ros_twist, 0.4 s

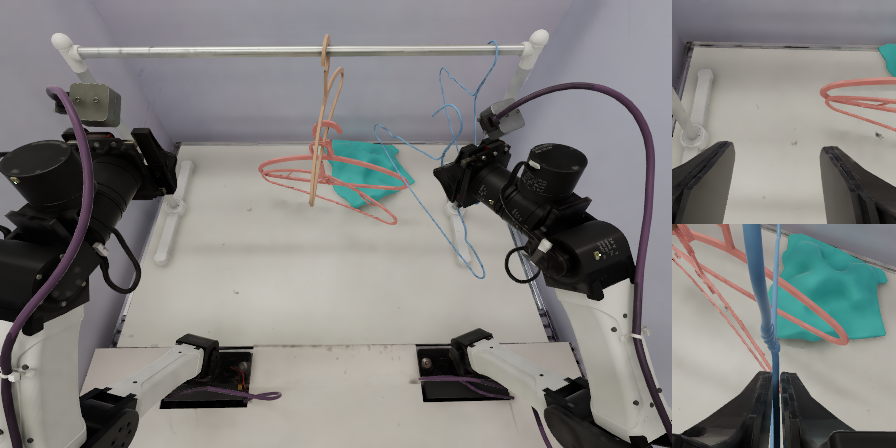R 262 -187 427, 88 41 -25, 42 -91 -2, 4. L 251 291 473, 98 1 -19, 1 -100 0, 44. Camera -105 14 851, 52 -2 -86, -2 -100 2

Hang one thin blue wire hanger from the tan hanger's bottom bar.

right_twist: {linear: {x: -0.074, y: 0.009, z: -0.058}, angular: {x: 0.01, y: -0.03, z: 0.40}}
right_gripper: {position: 0.000}
left_twist: {linear: {x: 0.000, y: 0.000, z: 0.000}, angular: {x: 0.00, y: 0.00, z: 0.00}}
left_gripper: {position: 0.044}
